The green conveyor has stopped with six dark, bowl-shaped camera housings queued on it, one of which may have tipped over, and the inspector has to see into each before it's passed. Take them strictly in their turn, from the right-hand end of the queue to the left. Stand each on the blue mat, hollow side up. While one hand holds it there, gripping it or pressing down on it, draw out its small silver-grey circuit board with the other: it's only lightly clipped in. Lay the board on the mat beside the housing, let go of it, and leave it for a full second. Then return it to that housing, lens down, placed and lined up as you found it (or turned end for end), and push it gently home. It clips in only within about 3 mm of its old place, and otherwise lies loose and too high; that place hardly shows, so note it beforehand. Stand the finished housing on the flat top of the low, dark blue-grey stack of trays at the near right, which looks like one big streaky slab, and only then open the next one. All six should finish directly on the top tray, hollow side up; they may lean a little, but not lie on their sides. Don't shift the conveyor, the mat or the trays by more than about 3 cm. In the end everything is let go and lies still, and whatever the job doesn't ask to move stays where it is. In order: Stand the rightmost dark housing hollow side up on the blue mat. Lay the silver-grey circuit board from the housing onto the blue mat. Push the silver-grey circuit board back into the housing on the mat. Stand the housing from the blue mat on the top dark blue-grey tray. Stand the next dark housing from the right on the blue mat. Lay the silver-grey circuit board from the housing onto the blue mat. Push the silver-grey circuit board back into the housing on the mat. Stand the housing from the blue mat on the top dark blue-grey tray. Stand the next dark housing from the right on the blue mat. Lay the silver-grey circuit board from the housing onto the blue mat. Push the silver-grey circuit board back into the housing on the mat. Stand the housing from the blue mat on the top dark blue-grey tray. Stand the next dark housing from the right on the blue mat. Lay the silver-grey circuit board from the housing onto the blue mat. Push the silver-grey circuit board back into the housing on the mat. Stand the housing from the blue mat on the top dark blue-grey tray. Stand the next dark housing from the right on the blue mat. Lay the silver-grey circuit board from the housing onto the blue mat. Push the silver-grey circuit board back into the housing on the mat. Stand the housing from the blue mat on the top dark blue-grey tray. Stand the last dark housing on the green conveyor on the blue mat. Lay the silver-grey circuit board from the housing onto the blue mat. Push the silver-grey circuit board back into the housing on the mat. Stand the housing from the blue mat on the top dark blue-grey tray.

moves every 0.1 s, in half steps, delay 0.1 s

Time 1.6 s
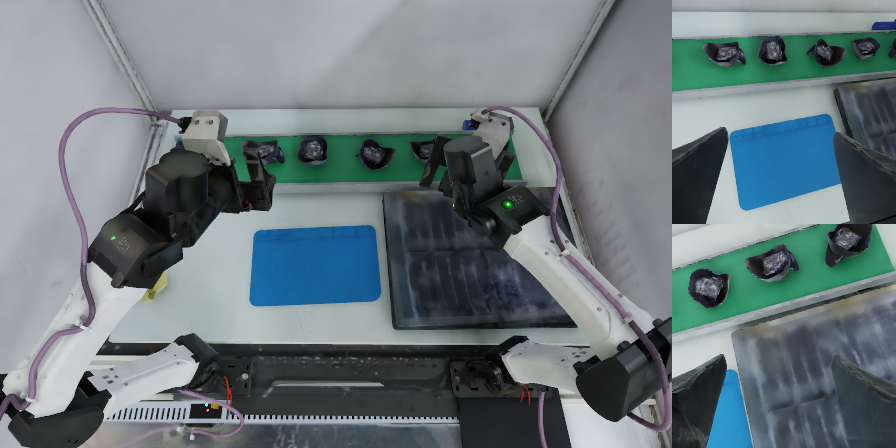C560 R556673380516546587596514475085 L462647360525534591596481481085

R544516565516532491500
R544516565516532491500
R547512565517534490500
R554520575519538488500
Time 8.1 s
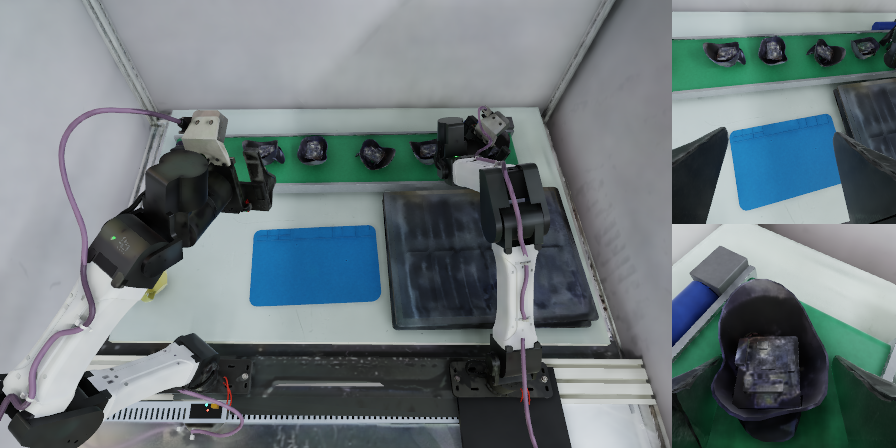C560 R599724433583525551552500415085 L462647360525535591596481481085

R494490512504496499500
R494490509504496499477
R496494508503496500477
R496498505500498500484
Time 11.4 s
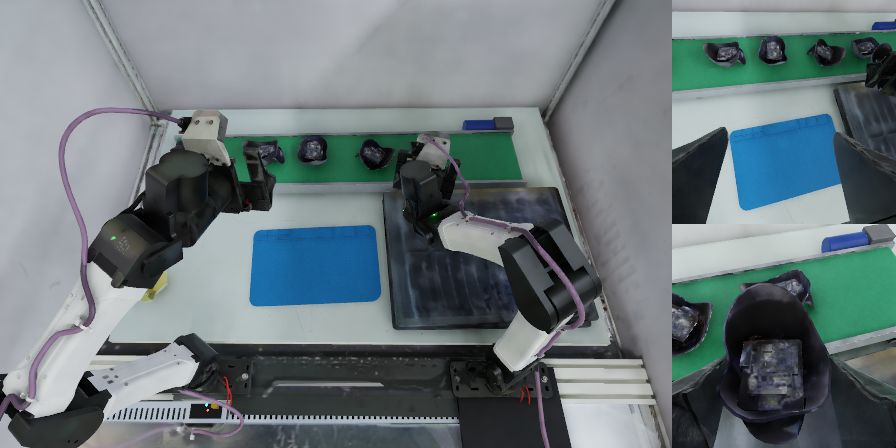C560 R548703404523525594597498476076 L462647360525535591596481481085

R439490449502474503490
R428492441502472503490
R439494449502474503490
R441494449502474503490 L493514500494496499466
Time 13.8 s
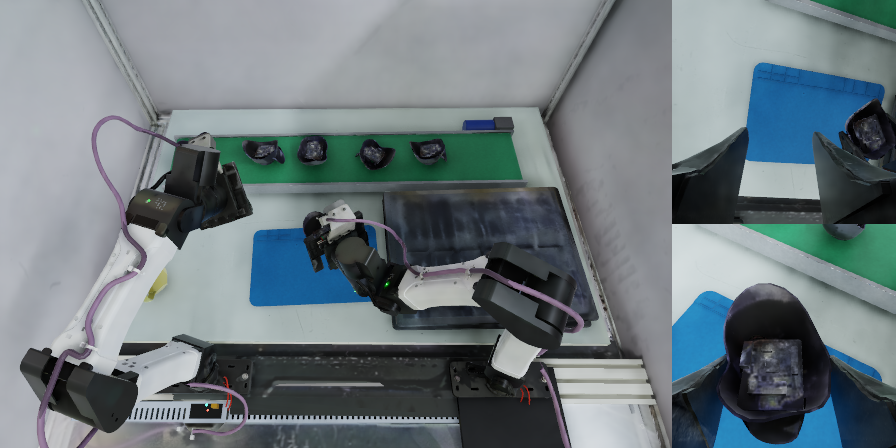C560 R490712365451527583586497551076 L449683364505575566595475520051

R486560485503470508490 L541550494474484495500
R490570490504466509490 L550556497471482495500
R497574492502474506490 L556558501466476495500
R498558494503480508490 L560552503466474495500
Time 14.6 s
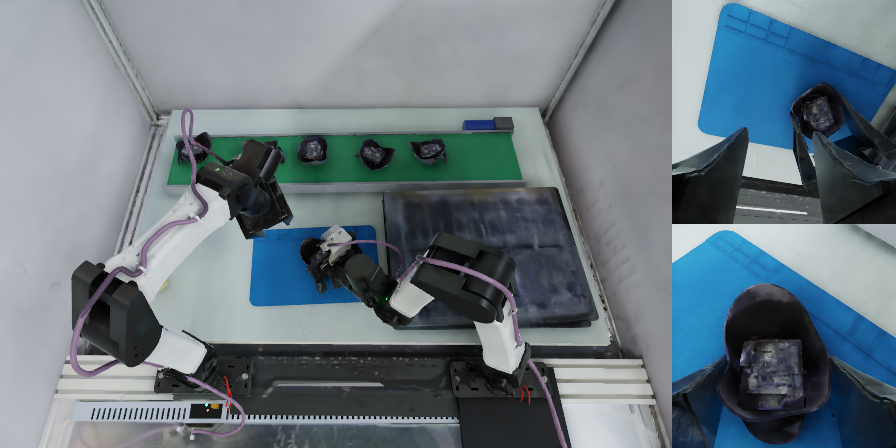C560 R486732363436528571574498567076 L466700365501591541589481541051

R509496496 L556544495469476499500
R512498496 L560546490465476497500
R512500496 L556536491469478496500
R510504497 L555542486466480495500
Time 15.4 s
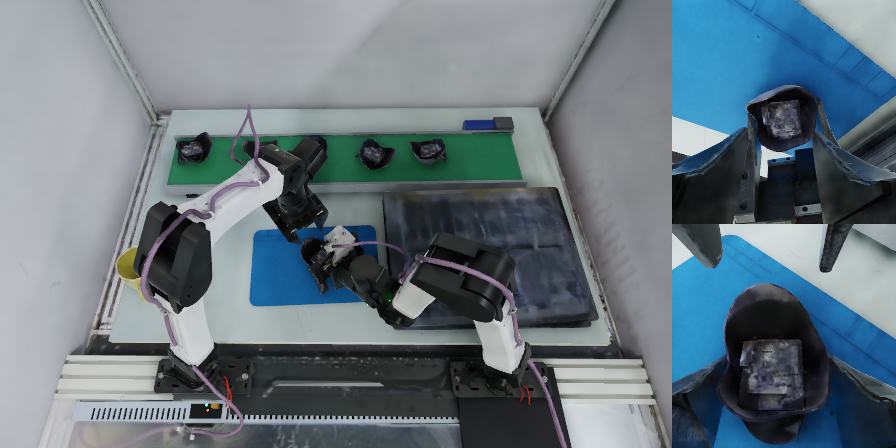C560 R487732362434525571573500568076 L482715367499599515579492560051

R502512499 L521518474482492499500
R502512499 L516516475486492501500
R503510500 L513516478486494501500
R503510498 L513516478488496501500
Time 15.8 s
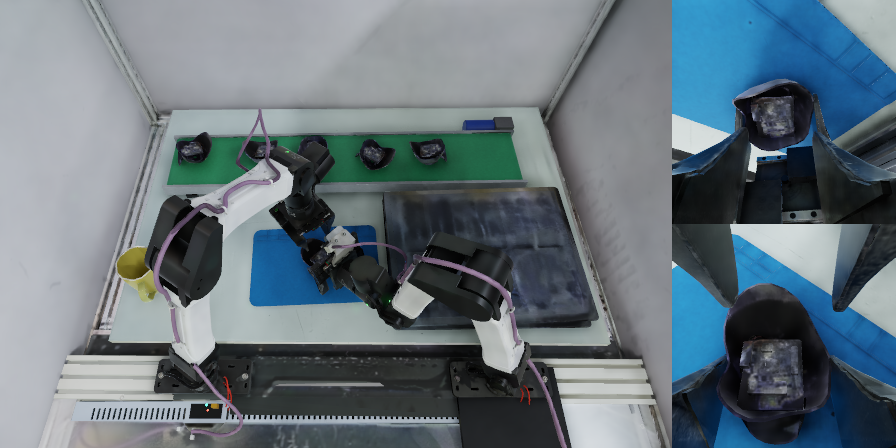C560 R487732362434525571573500568076 L486719366499600509576495564051

R503510498 L512514479488496501500
R503510498 L510516477490496503500
R502512499 L510518477490498503500
R503512498 L507516480490498503500
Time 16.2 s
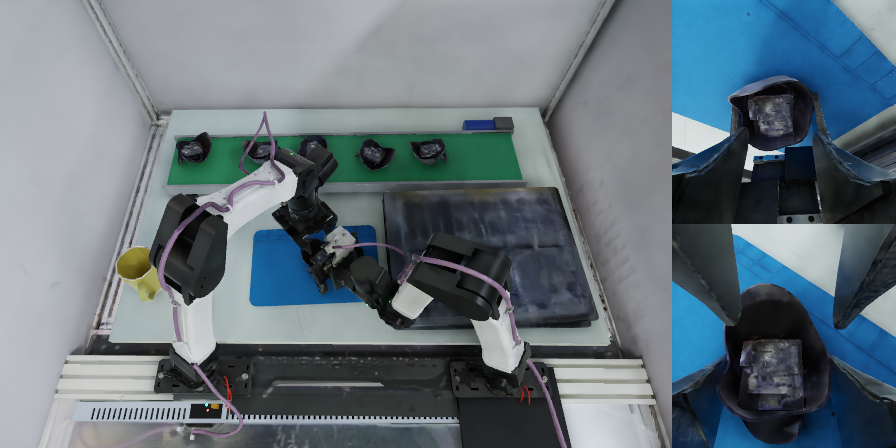C560 R487732362434525571573500568076 L487720365500600507576496565051

R503510498 L504512482491498502500
R503512498 L500508483492498503500
R503512498 L498506484492500503500
R503510498 L498508484492500503500
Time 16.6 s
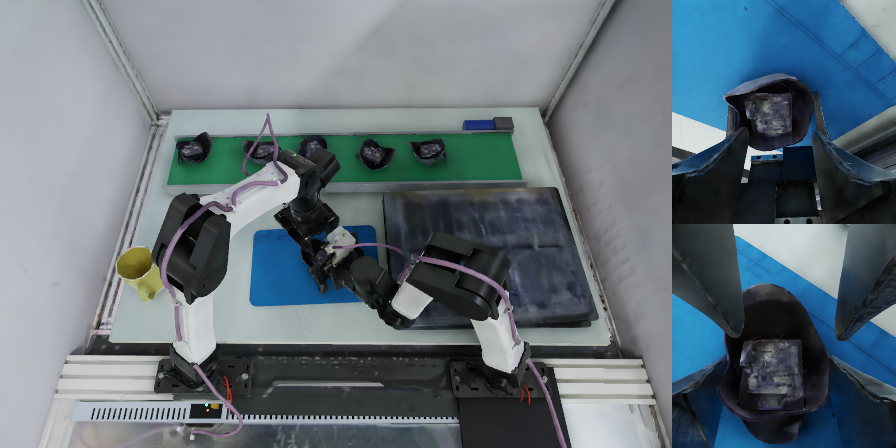C560 R487732362434524571573500568076 L488721364500600506575496566051

R503510498 L498508484492500503500
R503510498 L498506484492500503500
R503510498 L498506487495500504500
R503510498 L496502488
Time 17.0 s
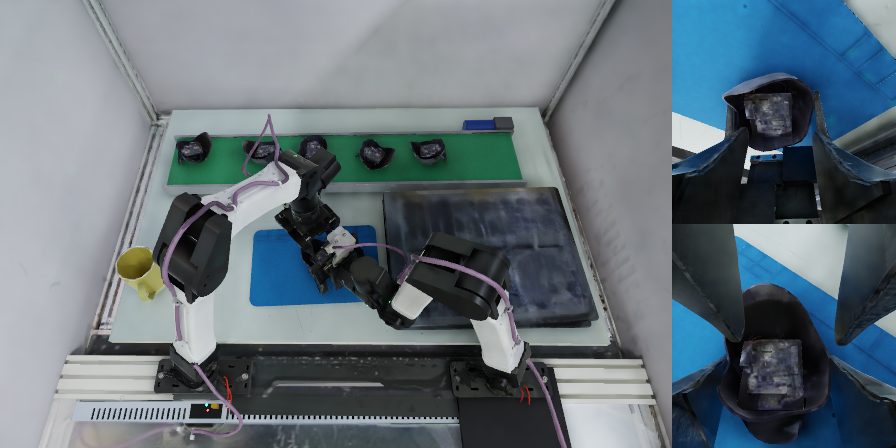C560 R487732362434524571573500568076 L488722364500600504575497566051

R503510498 L496502491
R504510499 L495502494
R503510498 L495500496
R503510498
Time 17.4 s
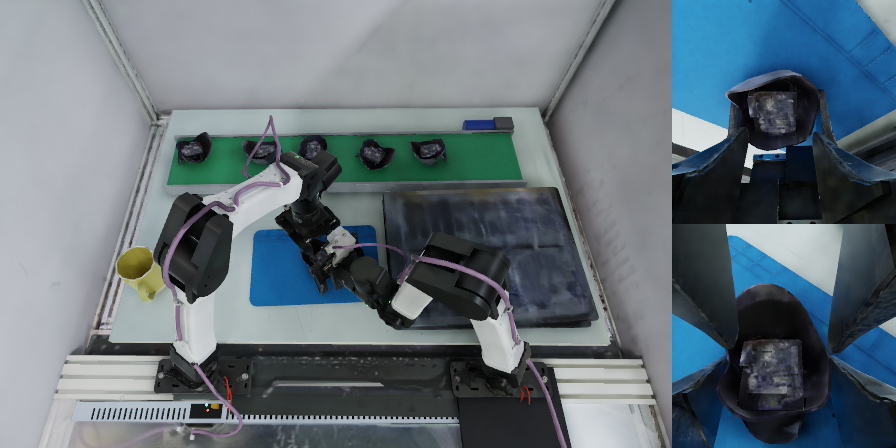C560 R487732362434524571573500568076 L488722363499600503575499566051

R503510498
R503510498
R503510498
R503510498
R503510498
R503508498
R504508499
R503508498 L503504498
R503508498 L505510496500498497500
R503508498 L506514495
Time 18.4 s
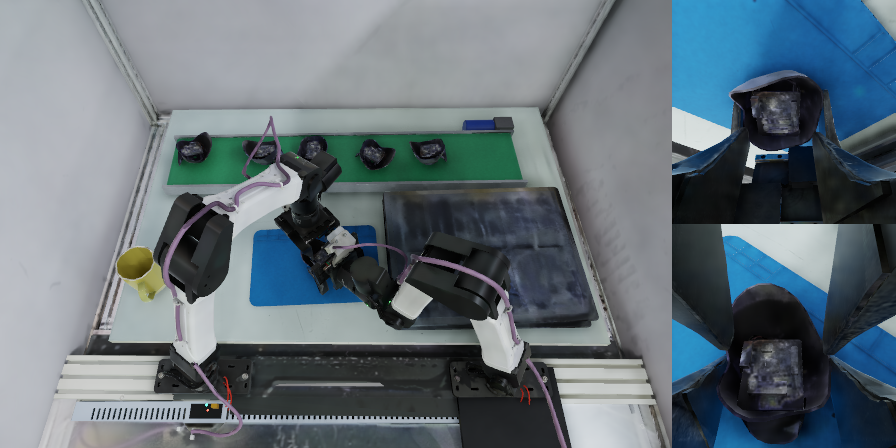C560 R487732362434524571573500568076 L488723362498600502575500566051

R504508499 L510514497504496495500
R503508498 L514506502505498494500
R503508498 L515506506505498494500
R503508498 L514504509504498495500
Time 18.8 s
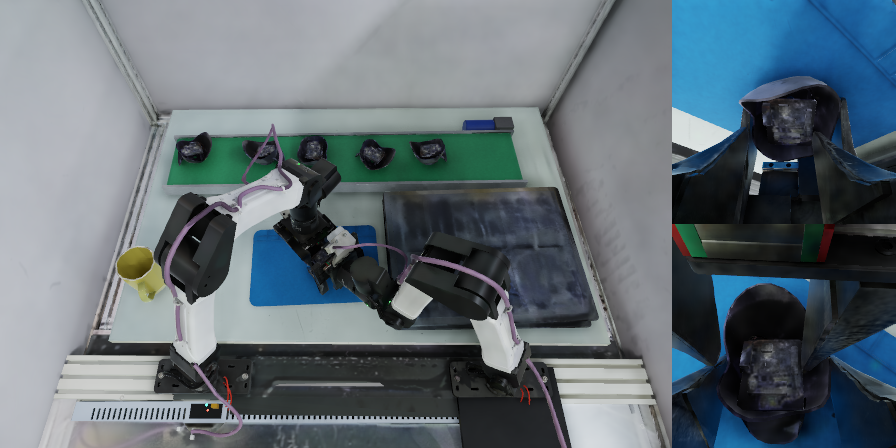C560 R487732362434524571573500568076 L487726359497600500574503567051

R504508499 L513502510505500496500
R503508498 L509502508
R503508498 L510502507
R502508499 L509502508
R502508499 L509502508
R503506500 L508502507
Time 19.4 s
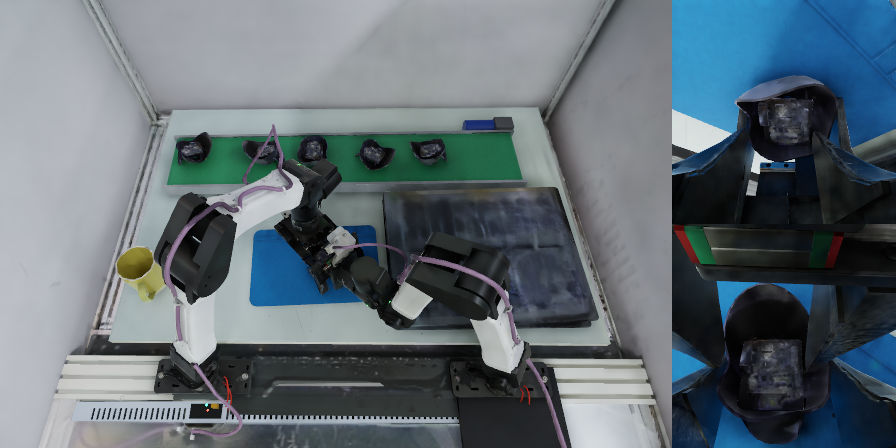C560 R487732362434524571573500568076 L487726360498600500574502567051

R502506499 L508502507
R502504499 L506502505
R502504499 L502502503
R502504499
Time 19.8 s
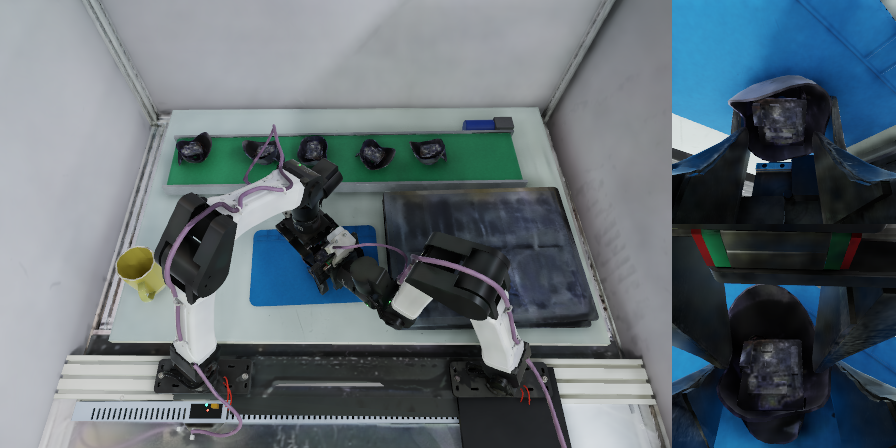C560 R487732362434524571573500568076 L488726360499600502574500567051

R502504499
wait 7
L502502499
L503506500499498498500
L504512499497498500500
L504518499494500499500
L505520496
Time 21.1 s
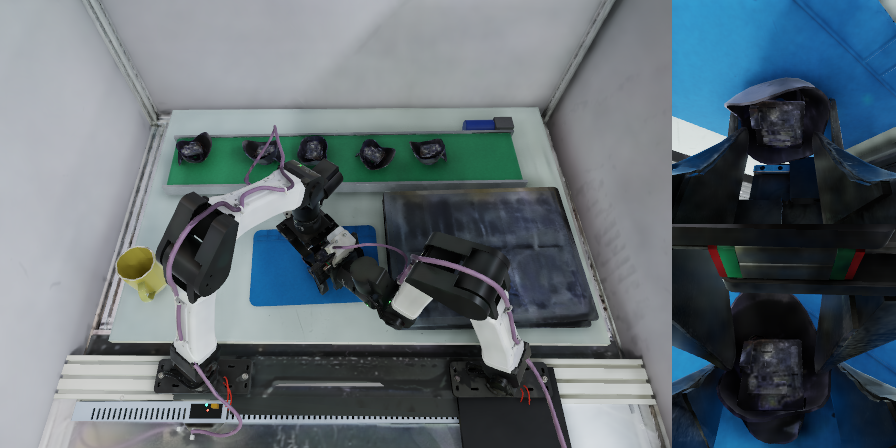C560 R487732362434524571573500568076 L489727360499600501574500567051

L505520496494500499500
L504512499
L503506498
L502504499499500498494
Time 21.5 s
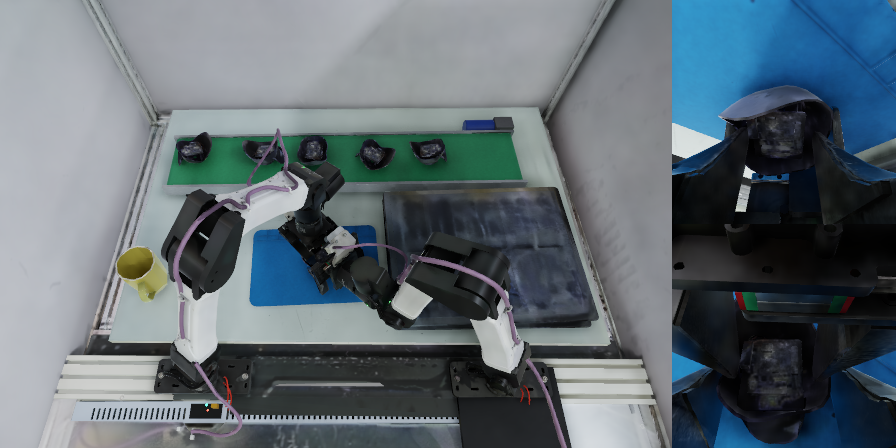C560 R487732362434524571573500568076 L489730360498600499574502567051

L502500499499500498494
L502500499499500498495
hold
hold
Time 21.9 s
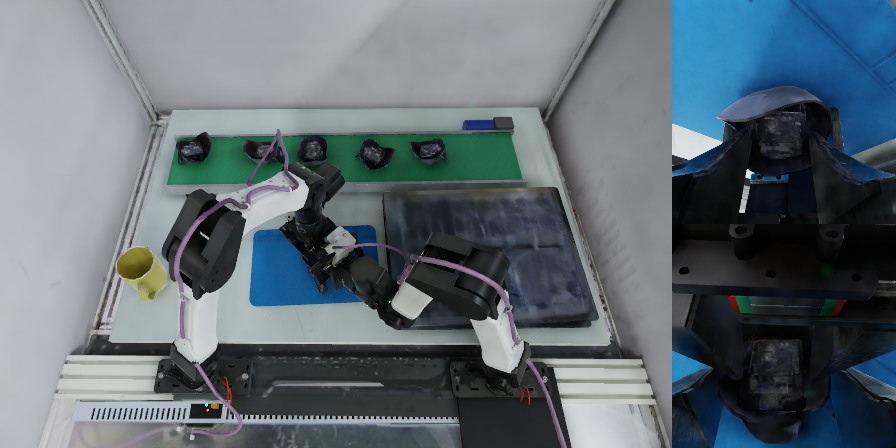C560 R487732362434524571573500568076 L489730360499600498574502567046

hold
L499500498
L496500498
L496502498498500501483
L496500498498500501483
L498500501501500502488
L500500503501500502491
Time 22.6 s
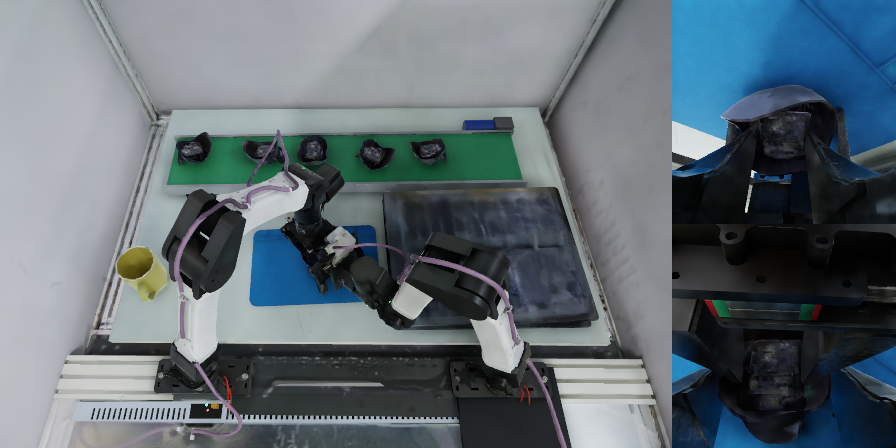C560 R487732362434524571573500568076 L489731359498600497574503567039

L500500503503500500491
L500500503501500502491
L498490504
L496480505
L493460508504500502490
L490440510
L473408518509502508490
L454384522512502513490
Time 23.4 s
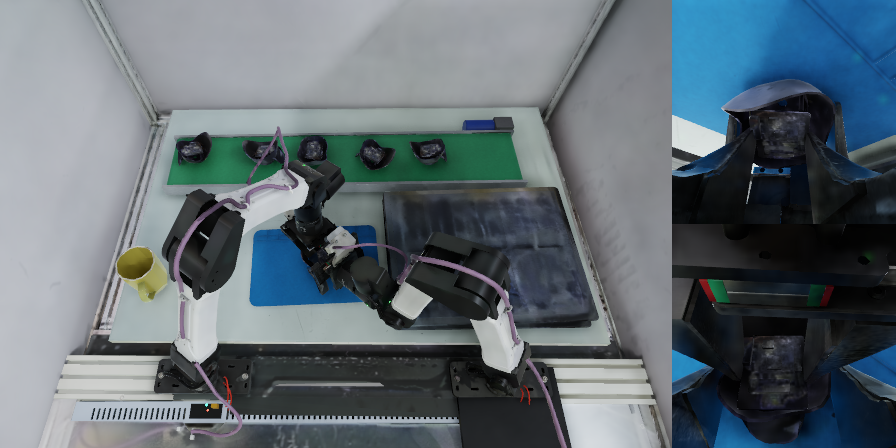C560 R487732362434524571573500568076 L489728360498600497574503567039

L424396522514502519490
L398418522516502521490
L385444517513502520490
L383472518511504522490
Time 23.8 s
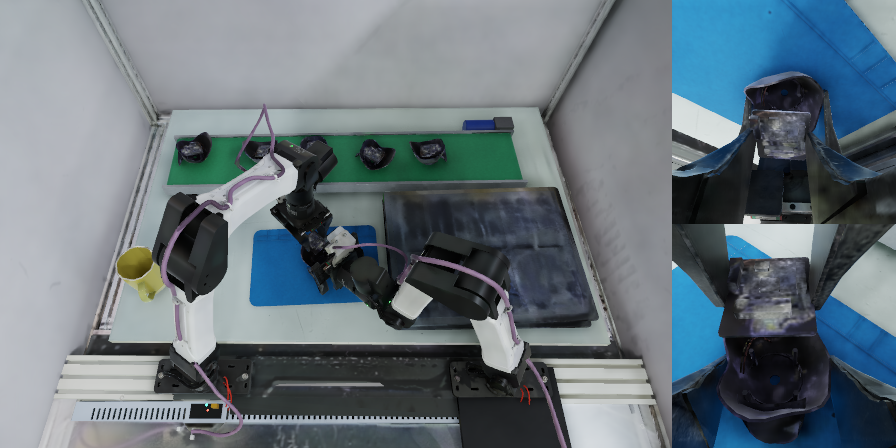C560 R487732362434524571573500568076 L483716365494600503573502568039

L385494514511506522490
L394506515511508522490
L424526515514508519490
L453534521518510517490
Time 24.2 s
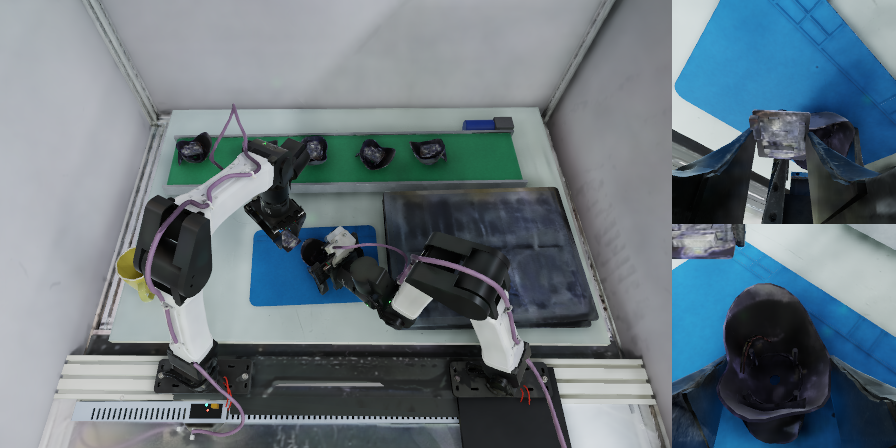C560 R487732362434524571573500568076 L467718366485599503572509569039

L472540519519508516490
L480534520520506513490
L486522521517506510490
L490516520515506506490
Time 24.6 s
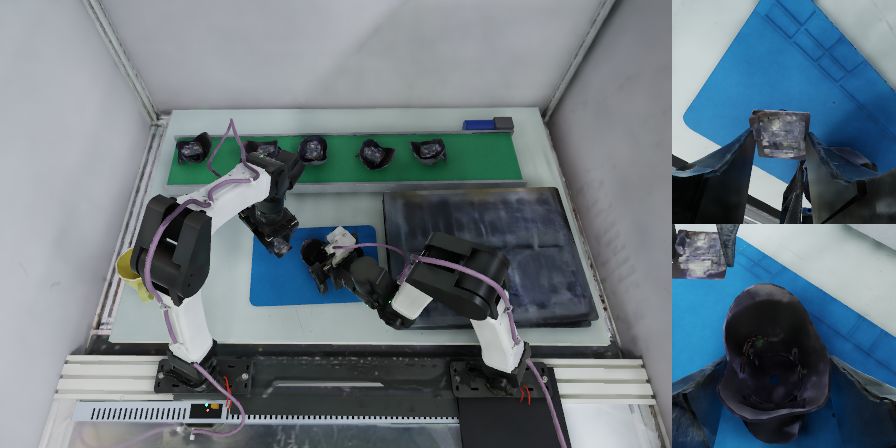C560 R487732362434524571573500568076 L463726366479598507572511569039

L493512518514506505490
L494514512510506507490
L493514510508506507490
L494512509508506507490
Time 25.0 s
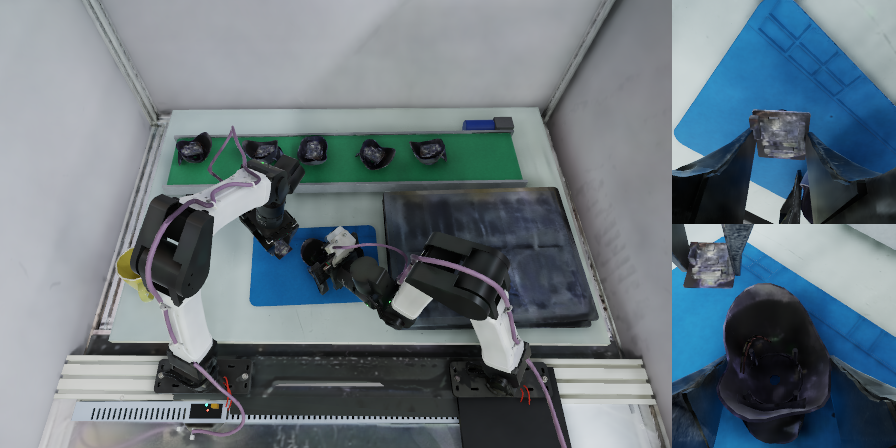C560 R487732362434524571573500568076 L462729367479597510572508569039

L493516508508506507490
L492520503506506508490
L492514503503506508490
L494508505503504508490
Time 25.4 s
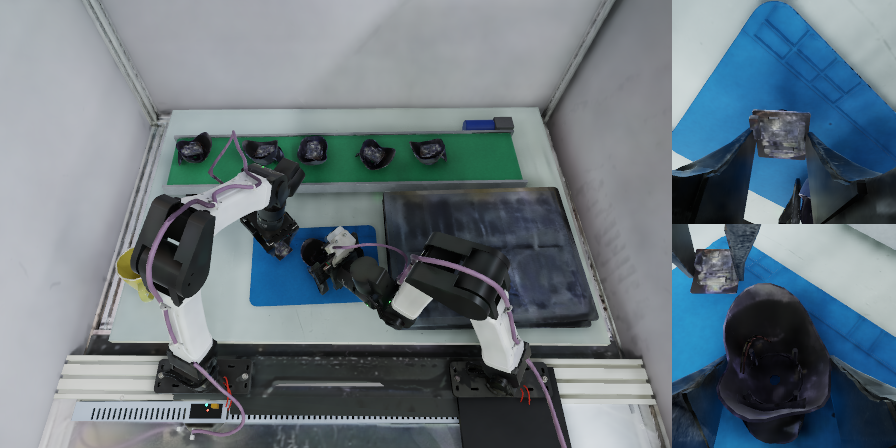C560 R487732362434524571573500568076 L462731368479597512572507569039

L495502506503504508490
L494500505503504508490
L494498505505504506490
L495498504505504506490
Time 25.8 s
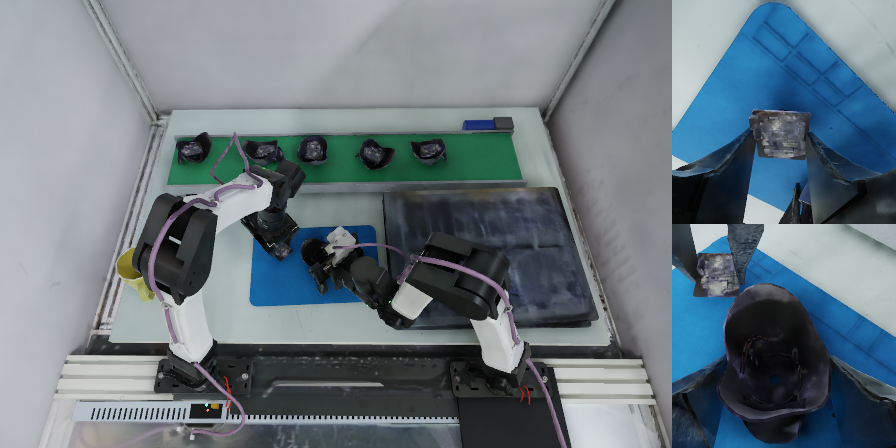C560 R487732362434524571573500568076 L462732368478597512572508569039

L495498504504504505490
L496498501501504504490
L494498499
hold
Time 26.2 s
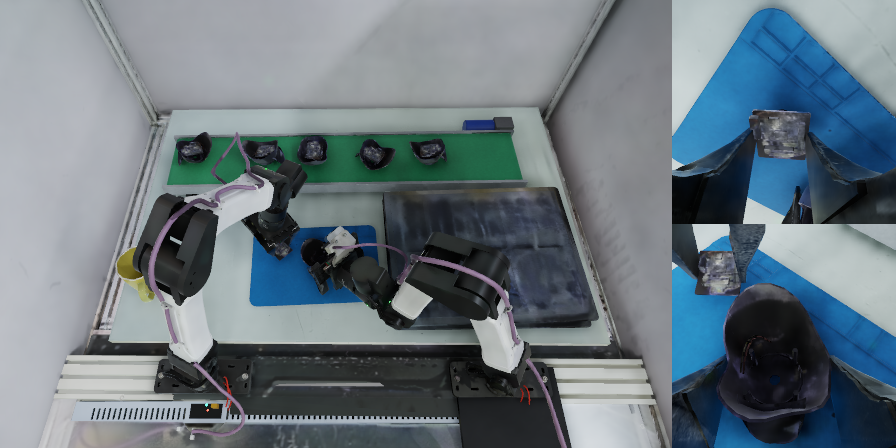C560 R487732362434524571573500568076 L462732368476596514573508568039

hold
hold
hold
L502504499
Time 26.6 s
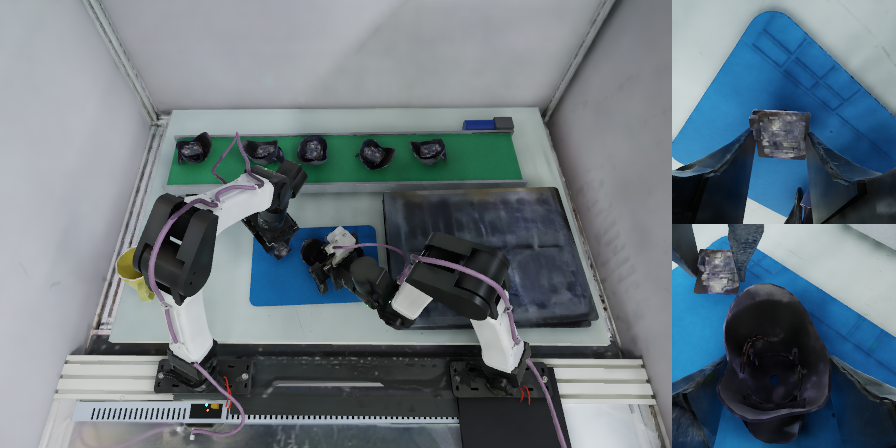C560 R487732362434524571573500568076 L461732368476596514574509567039

L502510499
L501512502
L502514499496500501490
L500516500
L501514502
L502508503
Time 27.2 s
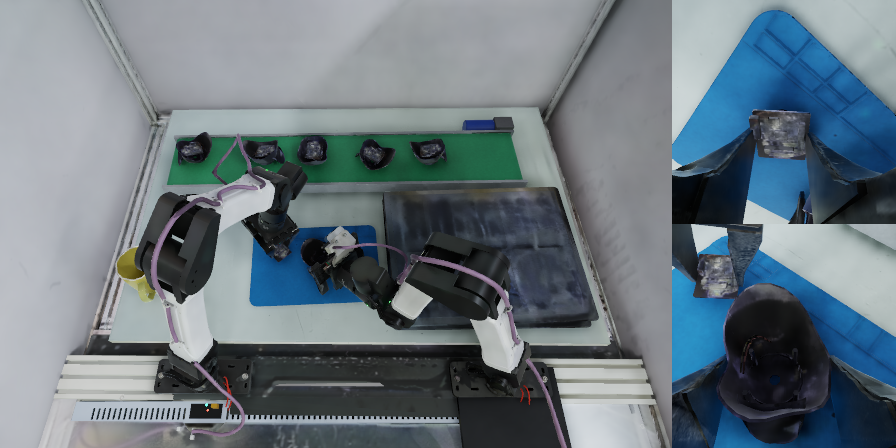C560 R487732362434524571573500568076 L461734368475596513574510567039

L502504503
L504504505
L504504505502498499525
L504504505502498499525
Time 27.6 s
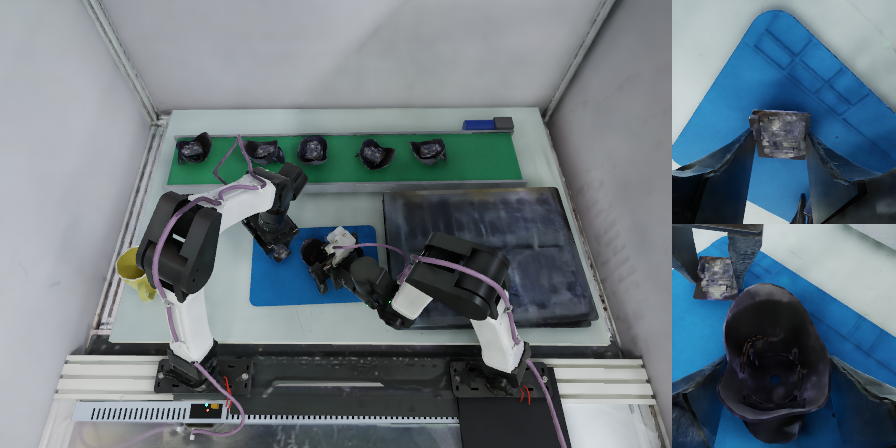C560 R487732362434524571573500568076 L461734368475596512574511567041

L502504503500498500521
hold
hold
L502498503
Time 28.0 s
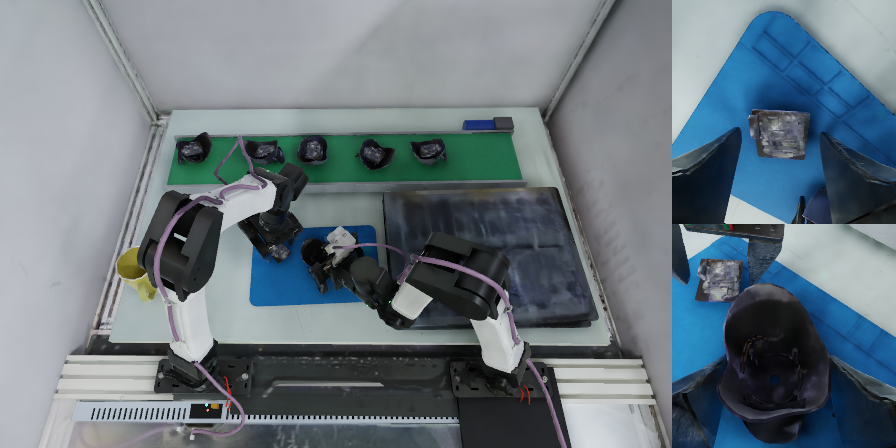C560 R487732362434524571573500568076 L461735368475596512574511567063

L502496503
L502496503
L502496503
L502496503
L502496503
hold
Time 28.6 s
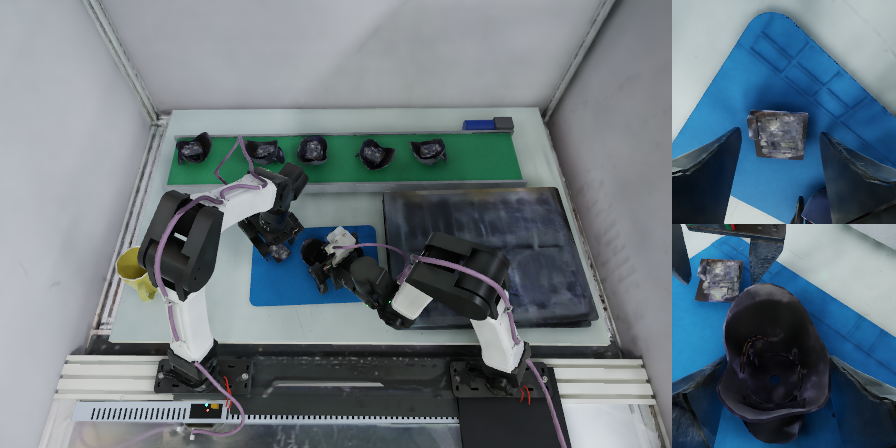C560 R487732362434524571573500568076 L461735368475596512574511567063

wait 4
L498500497
L496500495
L496500495
L496500495
L496500495
L496500495
L496500495498502501466
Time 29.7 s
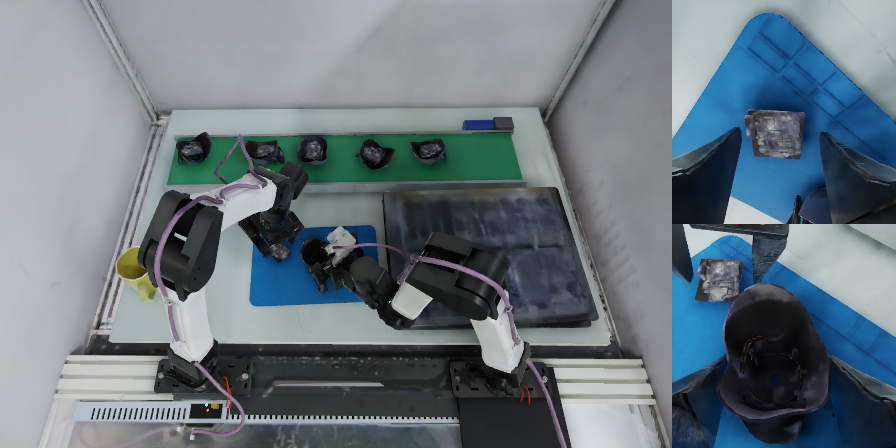C560 R487732362434524571573500568076 L462735369475596513573510567063

L496500495498502501466
L496500495498500501476
L496500495498500501491
L496500495498500501491
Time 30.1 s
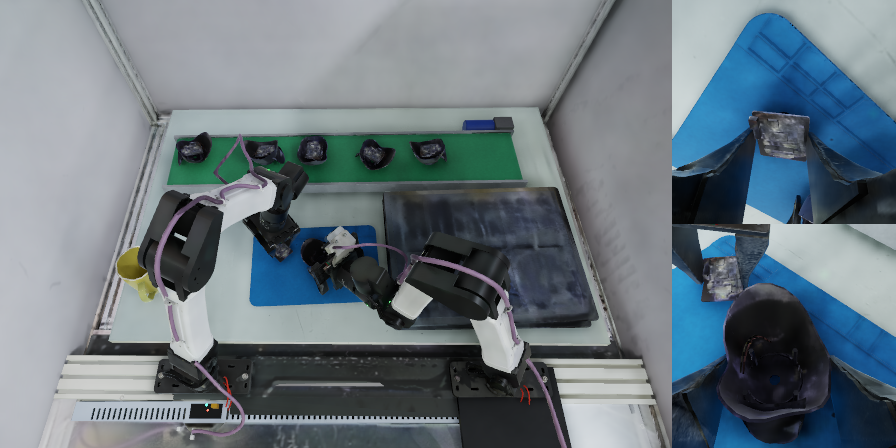C560 R487732362434524571573500568076 L461735369475596513573510567039

L496500495498500501491
L498468497499500498490
L499436498498500497490
L502392499494500489490
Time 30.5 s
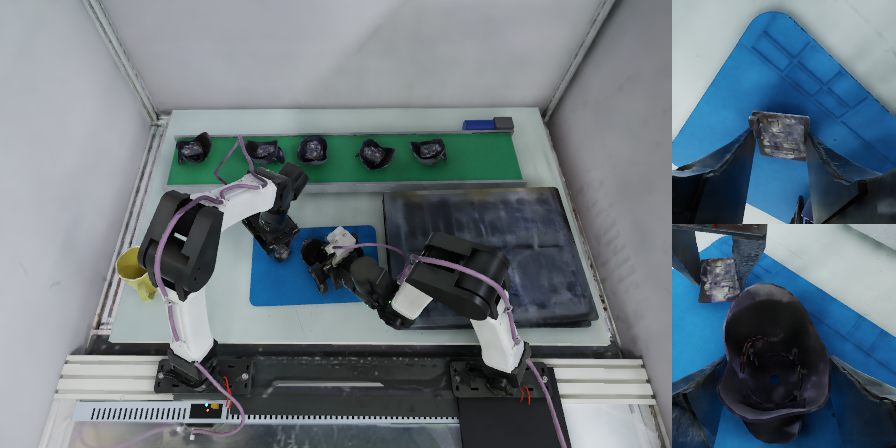C560 R487732362434524571573500568076 L461735368474596511573512567039

L509356506494500482490
L535370493492502479490
L552404476486502481490
L563442460480502483490
